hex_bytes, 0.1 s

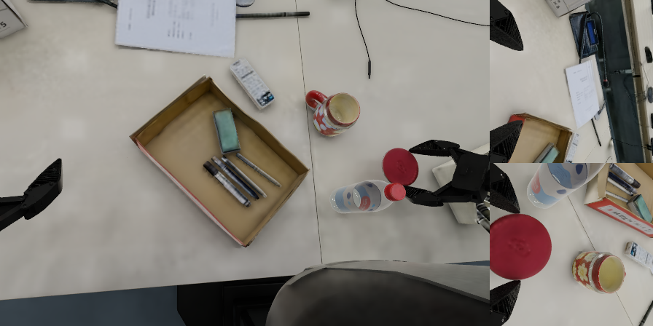R 453 616 122, -52 81 28, 48 0 88, 90. L -255 479 112, 27 56 78, 94 1 -33, 92. Camera 706, 14 97 19, 99 -15 0

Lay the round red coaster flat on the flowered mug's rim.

80A807804800800800274800800800800800800000
